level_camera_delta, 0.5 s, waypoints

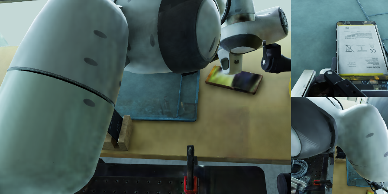R -35 692 720, -78 54 31, 37 -1 93, 72. Camera 714, -14 75 64, 98 19 0

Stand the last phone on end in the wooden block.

R370403493445501452459
